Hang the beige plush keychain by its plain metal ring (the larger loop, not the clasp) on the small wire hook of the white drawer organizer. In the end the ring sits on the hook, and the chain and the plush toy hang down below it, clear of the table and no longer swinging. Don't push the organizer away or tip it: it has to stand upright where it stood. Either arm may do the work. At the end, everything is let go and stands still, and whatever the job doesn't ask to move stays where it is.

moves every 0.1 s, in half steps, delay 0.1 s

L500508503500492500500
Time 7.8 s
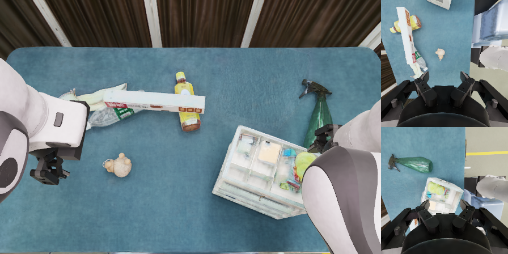C568 R564642282499600500495500400085e556557164 L437640291498600502495502400085e432556172

L498516507500484500500
L496538514500464500492
L495554521500448500492
L496572525500436500486
L497578527500428500492
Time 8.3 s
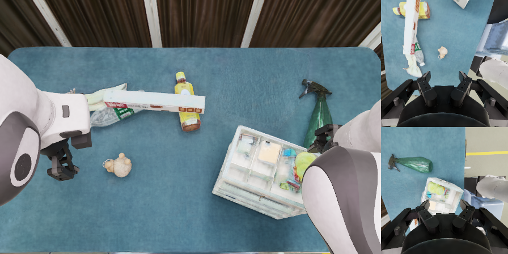C568 R564642282499600500495500400085e556557164 L436649294498600501528501404076e435554178

L496580525500426500486
L496578525500426500492
L494578527501426499486
L497578527501426499492
L496578528500426500488
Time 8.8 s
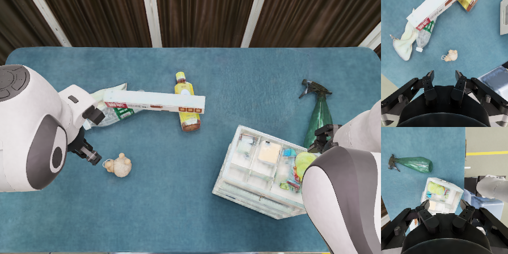C568 R564642282499600500495500400085e556557164 L434670300499600500585501447055e439550197

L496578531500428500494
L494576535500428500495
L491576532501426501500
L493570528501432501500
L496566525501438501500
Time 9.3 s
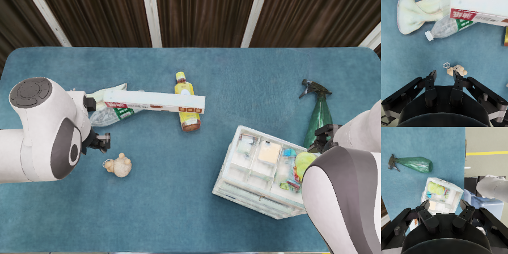C568 R564642282499600500495500400085e556557164 L432690307500600499599500515046e435550220

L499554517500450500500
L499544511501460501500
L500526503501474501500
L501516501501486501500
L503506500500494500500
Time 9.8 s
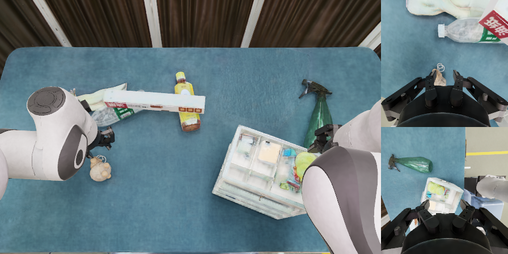C568 R564642282499600500495500400085e556557164 L432702310500600500586500551046e430554234

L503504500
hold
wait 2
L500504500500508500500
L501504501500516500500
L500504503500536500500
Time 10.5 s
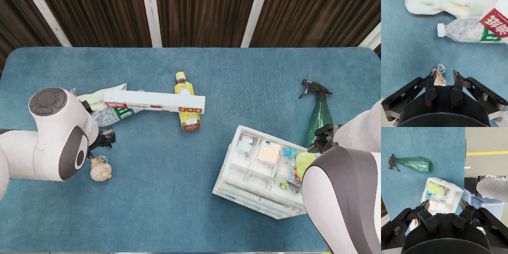C568 R564642282499600500495500400085e556557164 L432703310500600500588500548046e430554235

L500506503500552500500
L498508504500564497500
L497508506500574497500
L497506506500568500500
L500504506500562500500
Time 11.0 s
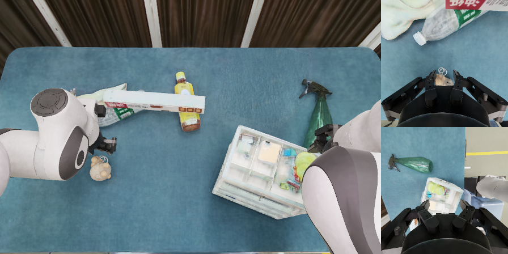C568 R564642282499600500495500400085e556557164 L432705311500600500600500493046e429555237

L501504504500552500500
L496504504501540499500
L496502501500526500500
L499500499500516500500
L500498500500508500500
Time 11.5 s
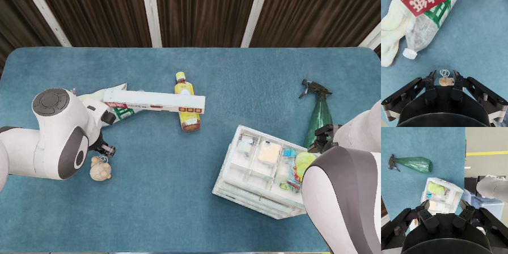C568 R564642282499600500495500400085e556557164 L432706311500600500590500456046e427556238

hold
hold
hold
hold
hold
hold
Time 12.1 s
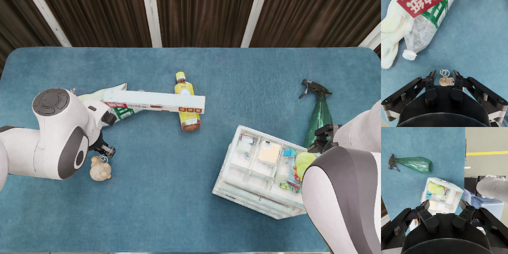C568 R564642282499600500495500400085e556557164 L432706311500600500589500454046e427556238

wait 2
L500506497
L500512494
L500516492500504500500
L500516494
L500512497
L500512497
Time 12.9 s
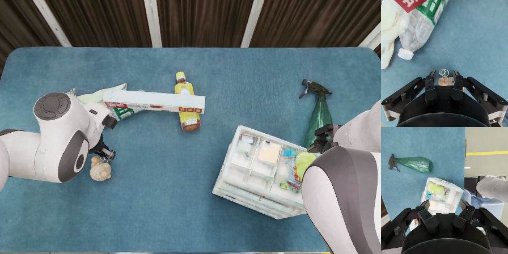C568 R564642282499600500495500400085e556557164 L432708310500600500588499452046e426556240

L499514496501502501500
L497516494
L499516496
L500514497500502500500
L500512497
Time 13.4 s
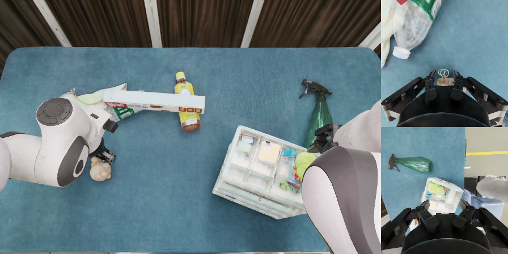C568 R564642282499600500495500400085e556557164 L432711309500600500587500451046e426558242

L497514497
L496516496
L497516494
L499512496
L499510499
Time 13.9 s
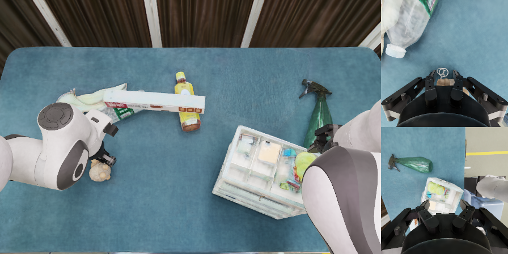C568 R564642282499600500495500400085e556557164 L431714307500600500587500451046e425559244

L499510499
L499510499
L499510499
L499510499
L499510499
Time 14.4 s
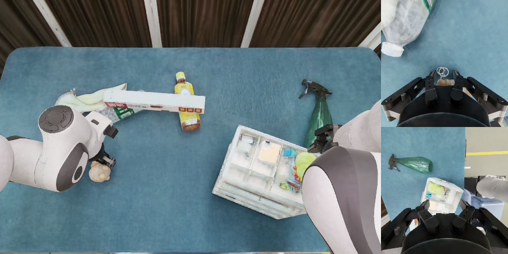C568 R564642282499600500495500400085e556557164 L431716307500600500587500451046e424560246

L499510499
L500500500
hold
hold
hold
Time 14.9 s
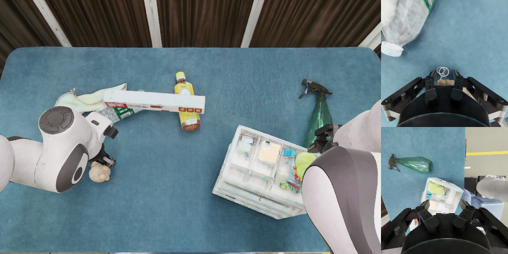C568 R564642282499600500495500400085e556557164 L431716307500600500587500451046e424560246

hold
L503500503
L504498507
L503498506500500500460
L500498503500500500460
L500500500500500500460
L500500500500500500466
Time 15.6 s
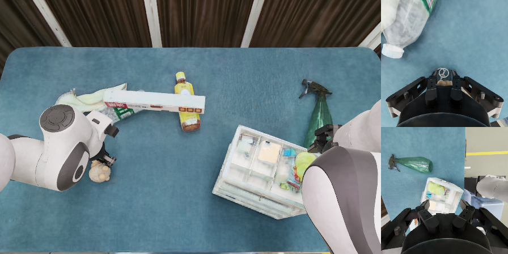C568 R564642282499600500495500400085e556557164 L432716307500600500587500451030e424560246

L496502501500500500473
L499502501500500500473
L500502500500500500473
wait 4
L500492500
L500482500
L501456499
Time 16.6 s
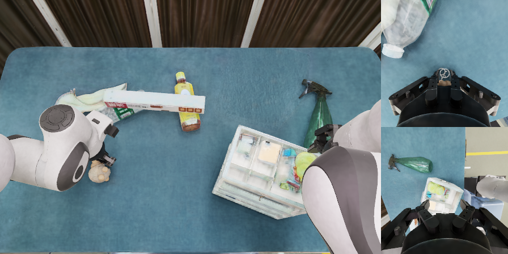C568 R564642282499600500495500400085e556557164 L431715307500600500587500451026e425559244

L504436496
L516412488
L525402483500498500490
L540400475
L547406471499498501490
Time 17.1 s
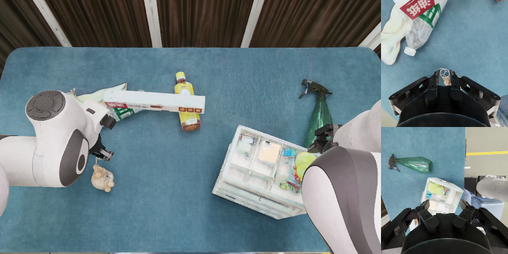C568 R564642282499600500495500400085e556557164 L435696306500600501588501452026e434552225

L564422467497496500490
L573430464
L581448459500496500490
L586456458
L590470457500496500490
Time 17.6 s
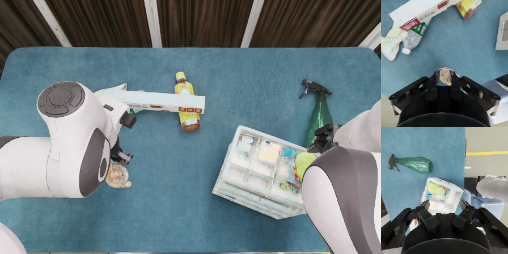C568 R564642282499600500495500400085e556557164 L453677298500600500589500454026e445550200

L593474457
L593482457
L594486458500496500490
L594490458
L594490458500496500490
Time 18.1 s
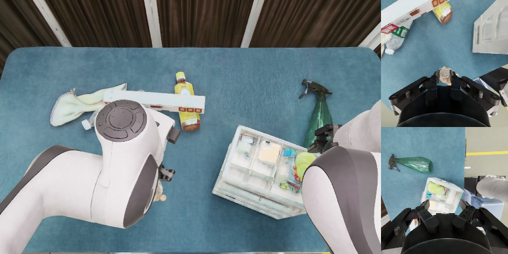C568 R564642282499600500495500400085e556557164 L478672287500600500590500456026e448552188

L594490458
L594492458501496501490
L594494458510494496490
L596494457522496491490
L591492458527496489490
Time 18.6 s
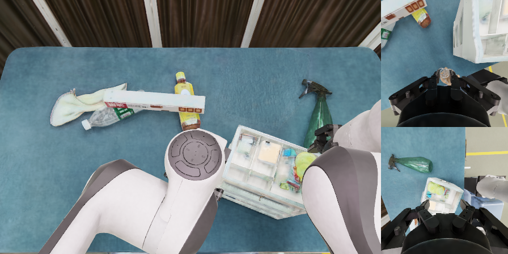C568 R564642282499600500495500400085e556557164 L505669277503600505591500459026e449554183

L589492455527496489490
L585492463526496490490
L581492467525496491490
L569492472520496493490
L562492479517496492490
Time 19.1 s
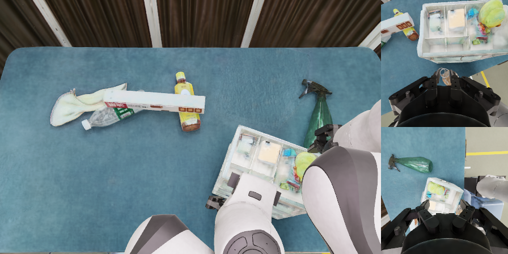C568 R564642282499600500495500400085e556557164 L528667266512595528592500461026e449558172

L546496491514498495490
L539498495513498496490
L521500503509498498490
L511502506507498499490
L501502507
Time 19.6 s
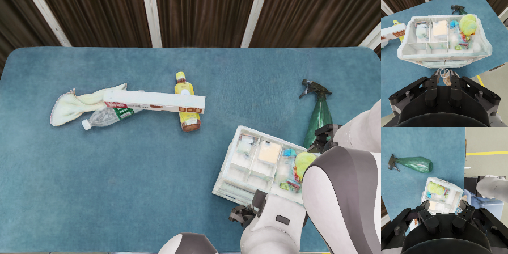C568 R564642282499600500495500400085e556557164 L539666264516591538593499462026e453561168

hold
hold
hold
hold
hold
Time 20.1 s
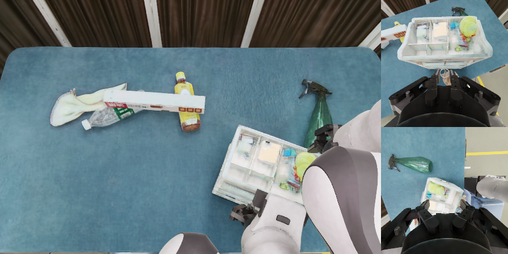C568 R564642282499600500495500400085e556557164 L539666265516591539593500463026e454561168

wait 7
L503502506
L504502510
L506502513
L508502512
L506502513
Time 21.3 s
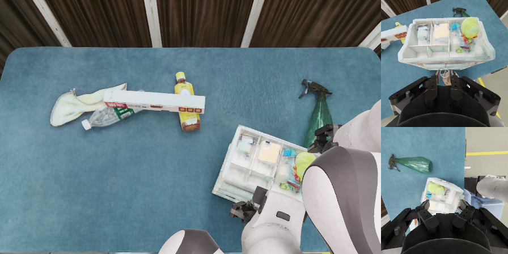C568 R564642282499600500495500400085e556557164 L539666267515590540593500463026e455561169

L505502512
L505504509
L505506506
L506508503
L504510502
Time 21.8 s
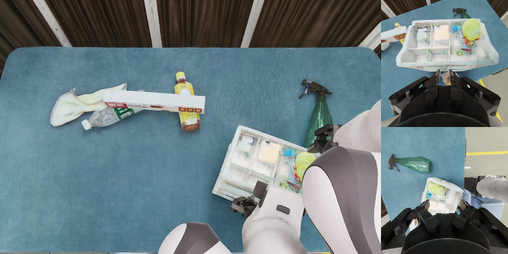C568 R564642282499600500495500400085e556557164 L540667269515590540593500463026e457560172

L503510500
L503510500
L503508500
L503508500
L501508501
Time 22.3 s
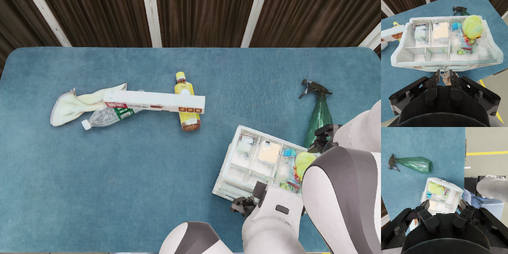C568 R564642282499600500495500400085e556557164 L540670269515591540593500463026e459560173

L501508501
L503508500
L501506499
L500500500
hold
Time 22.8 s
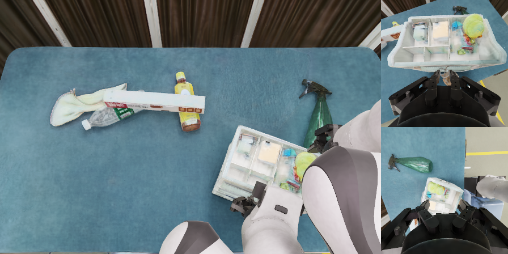C568 R564642282499600500495500400085e556557164 L541671269516590540593500463026e460560174

hold
hold
L500500500500500500520
L501500499500500500520
L500500497500500500520
L500500497500500500513
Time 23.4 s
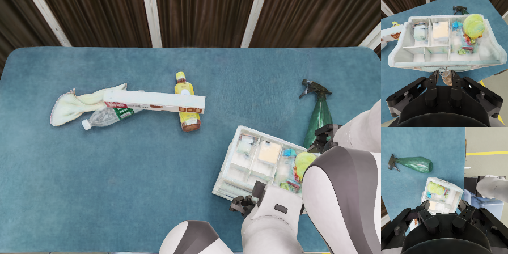C568 R564642282499600500495500400085e556557164 L540671269516590540593500463038e459560174

L499494496
L496488493
L491476481
L489468473
L486462464
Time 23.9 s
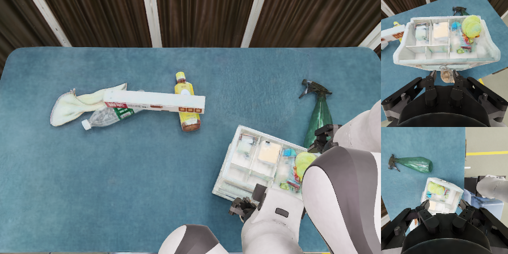C568 R564642282499600500495500400085e556557164 L540668267516590540593500463046e456561171

L484462461
L483468467
L486476472
L494490487
L497496497
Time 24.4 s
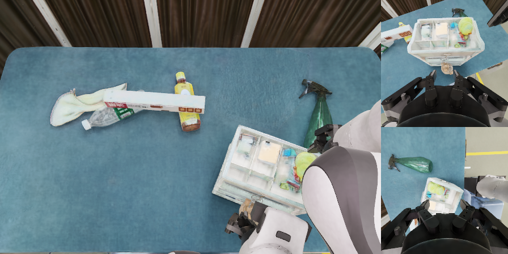C568 R564642282499600500495500400085e556557164 L536660259515590540593500463046e446564160

hold
hold
hold
hold
hold
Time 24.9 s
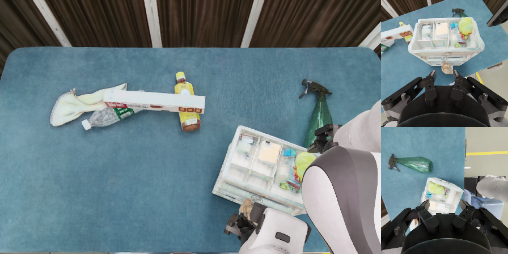C568 R564642282499600500495500400085e556557164 L536659259515590540593500463046e445565159

hold
hold
hold
hold
hold
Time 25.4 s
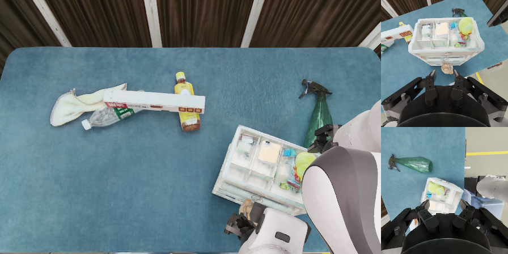C568 R564642282499600500495500400085e556557164 L536659259516590540593500463046e445565160

hold
hold
hold
hold
hold
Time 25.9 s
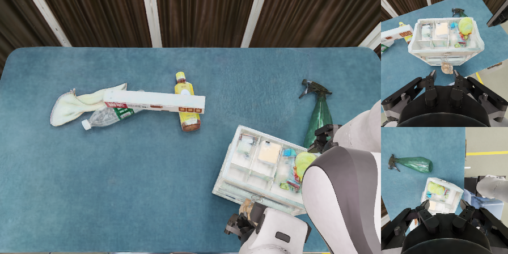C568 R564642282499600500495500400085e556557164 L536659259516590540593500463046e445565159

done
